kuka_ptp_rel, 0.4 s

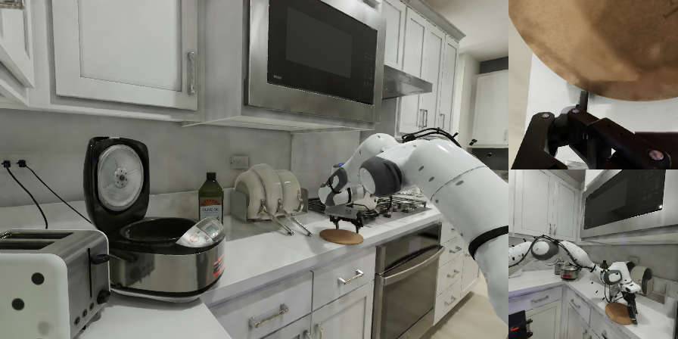R joints -11 48 -30 -76 7 136 38, 657 -475 4, 9 -35 -93, 96 29 -2, 86. Camera -9 569 385, 80 -59 -8, -59 -81 2

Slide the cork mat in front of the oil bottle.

PTP_REL {A1 0.54, A2 -1.15, A3 0.20, A4 -1.30, A5 0.03, A6 -0.83, A7 -0.06}
GRIP(87.0)
